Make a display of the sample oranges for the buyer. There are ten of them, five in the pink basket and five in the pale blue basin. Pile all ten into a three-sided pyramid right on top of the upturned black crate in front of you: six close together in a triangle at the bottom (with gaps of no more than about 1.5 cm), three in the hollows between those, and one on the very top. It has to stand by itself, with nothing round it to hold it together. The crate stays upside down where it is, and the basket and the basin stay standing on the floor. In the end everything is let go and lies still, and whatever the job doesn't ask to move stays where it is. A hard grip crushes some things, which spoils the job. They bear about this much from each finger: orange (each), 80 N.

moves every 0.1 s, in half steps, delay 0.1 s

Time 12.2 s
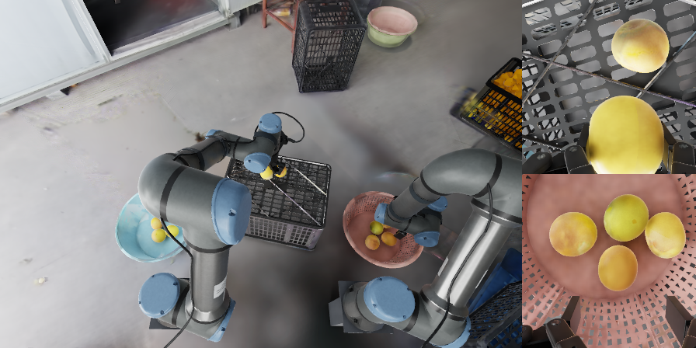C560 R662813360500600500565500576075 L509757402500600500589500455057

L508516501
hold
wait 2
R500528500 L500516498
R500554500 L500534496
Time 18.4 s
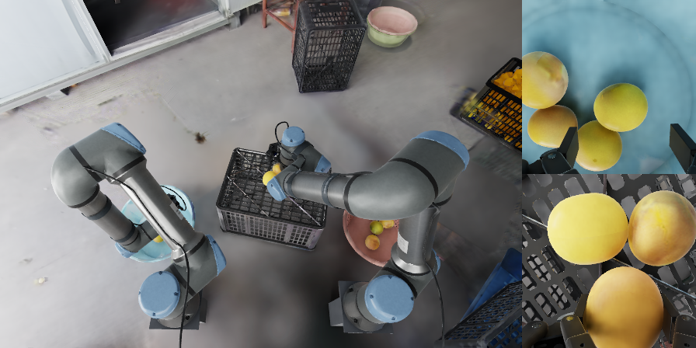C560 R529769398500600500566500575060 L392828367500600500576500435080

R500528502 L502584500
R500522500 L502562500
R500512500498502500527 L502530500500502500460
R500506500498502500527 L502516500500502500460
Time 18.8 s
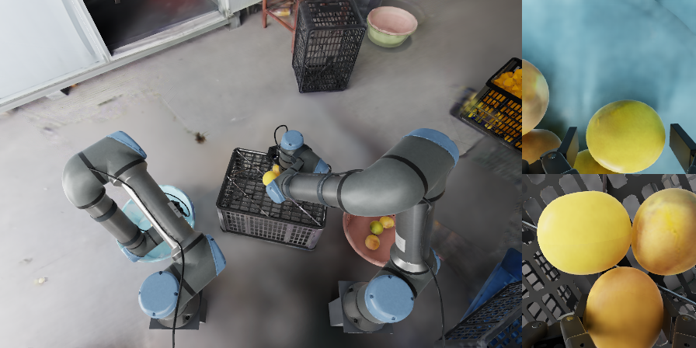C560 R528774398500600500567500575060 L392843367500600500576500435079

R500504500500500500527 L500504500500502500460
R502502500500500500520 L500502500500500500460
R502502500500500500506 L500502500500500500460
L500502500500500500460
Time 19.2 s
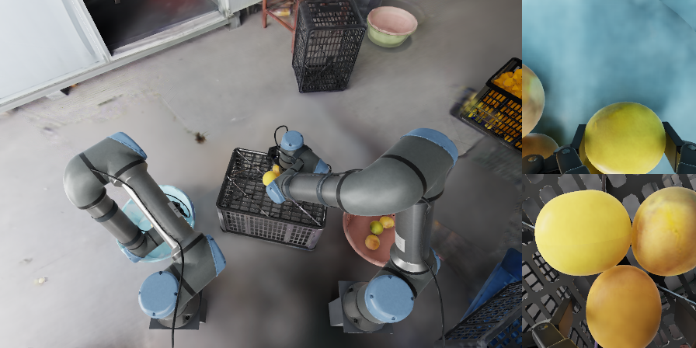C560 R528774398500600500567500574087 L392844367500600500576500435065

L500502500500500500460
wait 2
R500474500 L500474500
R500448500 L500448500
R519414494 L502402500
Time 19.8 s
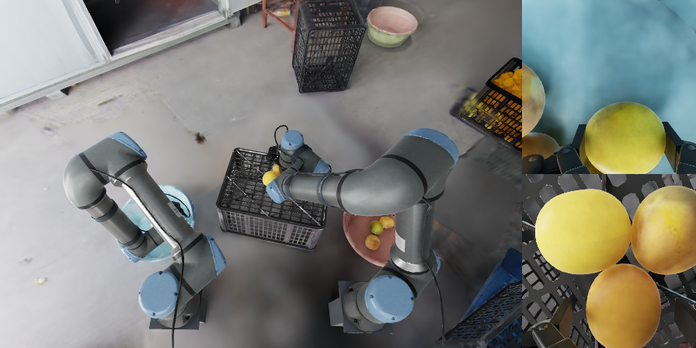C560 R529774398500600500567500574087 L392844367500600500576500435065

R539402485 L502376502
R589434467500506500500 L508352503500496500490
R623476453500510500500 L515346504500494502490
R647516445500516500495 L529346505500490502490
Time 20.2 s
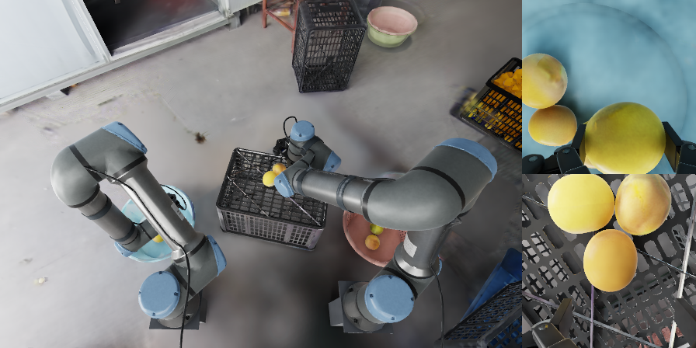C560 R539759394500600500569500573087 L393820367500600500577500436065

R645522445502518500495 L537346506500490500490
R645532445500520500493 L555352510500486500490
R645532445500522500500 L570358512500486500490
R643536445500522502500 L592374513500484500490
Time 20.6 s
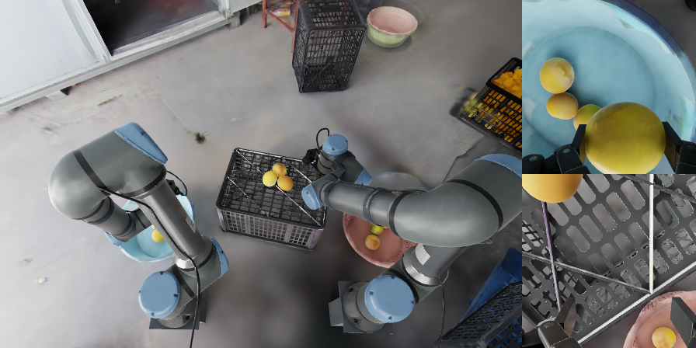C560 R565764384501600500577500564081 L401792368500600500581500441064

R643538445502524500500 L602384514500484500490
R641542447500524500500 L619402518500484500490
R641544447500524500500 L627414521500484502490
R639550448500524500500 L639434522500482500490
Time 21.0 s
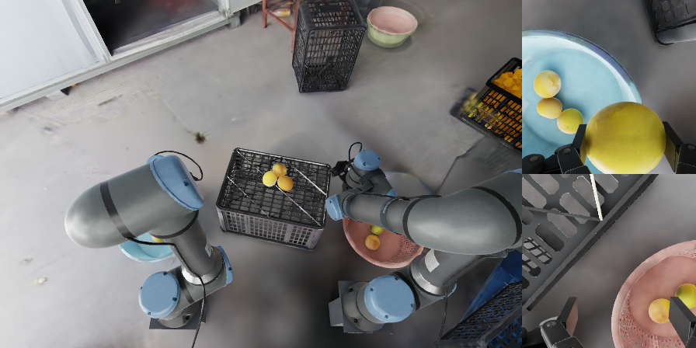C560 R591771374500600500586500552080 L420772371500600500587500450064

R639558446500524500500 L646446523500482500490
R635566446500522500500 L652462525500482500490
R633572448500522500500 L652472525500482500490
R623586451500520500500 L654482522500482500490
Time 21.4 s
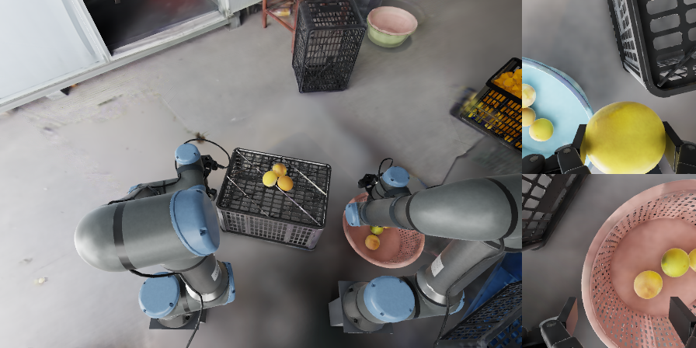C560 R616782365500600500592500539080 L447763376500600500592500460064

R617596454500520500500 L654486522500484500490
R594610461500516500500 L656490522500486500490
R577618469500514500500 L654490524500486500490
R542604483498508500500 L656494522500486500490
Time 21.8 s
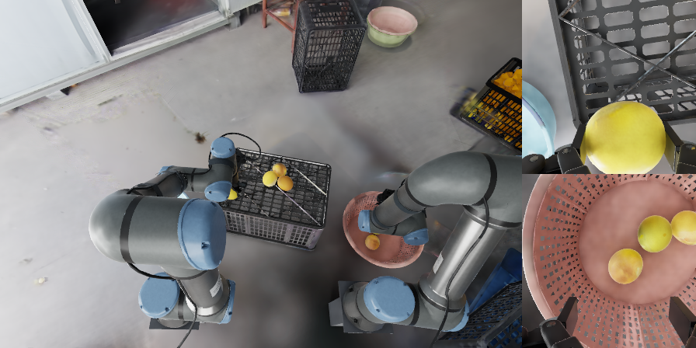C560 R636800357500600500596500527080 L475760380500600500595500470064

R525584489 L656494522500486500490
R506542497 L649500521500488500490
R504518498 L641502522500492500490
L611512515
